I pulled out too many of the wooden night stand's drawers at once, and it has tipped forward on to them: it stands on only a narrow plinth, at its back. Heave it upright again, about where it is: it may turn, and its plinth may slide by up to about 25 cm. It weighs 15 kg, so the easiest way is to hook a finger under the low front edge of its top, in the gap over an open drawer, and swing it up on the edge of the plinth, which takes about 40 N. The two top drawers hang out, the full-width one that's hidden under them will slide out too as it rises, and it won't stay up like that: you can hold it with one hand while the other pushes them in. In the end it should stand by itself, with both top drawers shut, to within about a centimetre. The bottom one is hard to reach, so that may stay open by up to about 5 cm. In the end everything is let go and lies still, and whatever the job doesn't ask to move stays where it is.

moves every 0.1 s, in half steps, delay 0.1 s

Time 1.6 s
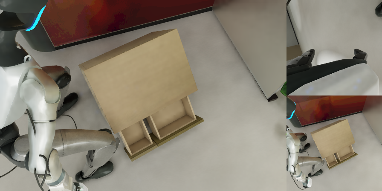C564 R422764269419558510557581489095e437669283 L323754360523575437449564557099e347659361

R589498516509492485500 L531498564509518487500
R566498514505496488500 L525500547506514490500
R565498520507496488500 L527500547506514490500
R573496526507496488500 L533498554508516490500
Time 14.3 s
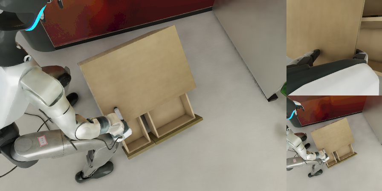C564 R474766354481532593528592474089e452687311 L402701447508597475545518587099e353643398

R528402598542494485490
R526398601543494483490
R525394605545494482490
R530402600543496483490
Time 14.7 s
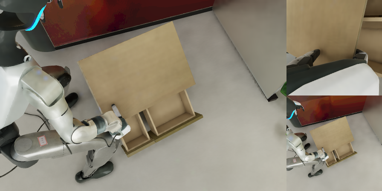C564 R472762356478532592532592476089e449687308 L402701447508597475545518587099e353643398

R529398602545496482490
R525394605547496482490
R529398602547496484490
R528392606549496483490
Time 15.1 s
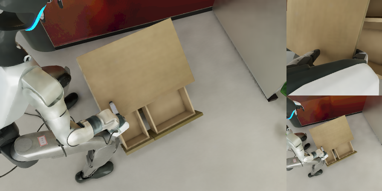C564 R470758358477532592535591478088e446687306 L402701447508597475545518587099e353643398

R531400602547498484490
R532402599546498486490
R531394602547496484490
R531398602547498484490
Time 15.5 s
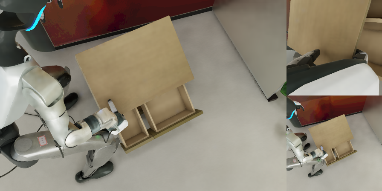C564 R469756359477531592537591479088e445687305 L402701447508597475545518587099e353643398

R534400599548498485490
R529394602549498483490
R531396602549498483490
R532398601549498483490
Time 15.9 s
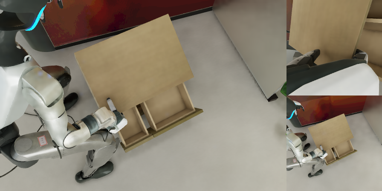C564 R468754361477530593538590480088e444687305 L402701447508597475545518587099e353643398

R529390604549496483490
R531392602549496483490
R530394600549496483490
R535402596548498485490
